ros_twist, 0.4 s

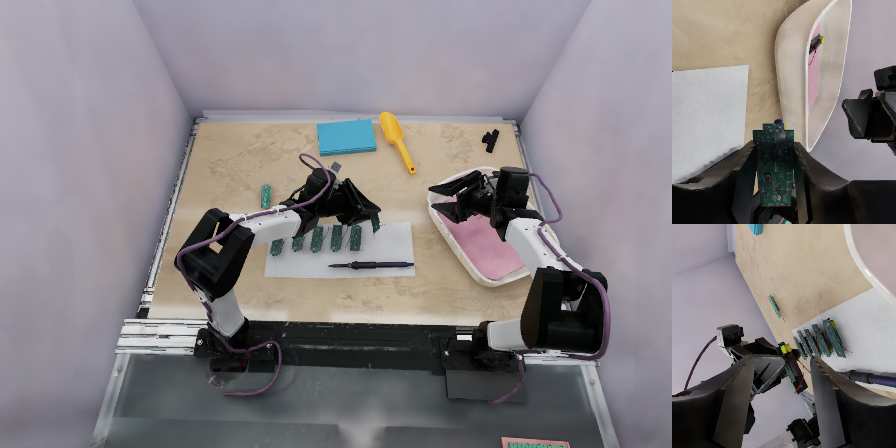R 359 -193 174, 63 57 -52, -44 -28 -85, 47. L 337 -30 130, 45 -74 -49, 15 -48 87, 28. Camera -163 24 977, 47 4 -88, 5 -100 -2

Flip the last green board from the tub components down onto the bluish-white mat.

right_twist: {linear: {x: 0.068, y: -0.185, z: 0.031}, angular: {x: -0.91, y: 0.70, z: -0.38}}
right_gripper: {position: 0.048}
left_twist: {linear: {x: -0.002, y: -0.019, z: -0.026}, angular: {x: 0.80, y: -0.02, z: -0.20}}
left_gripper: {position: 0.010}
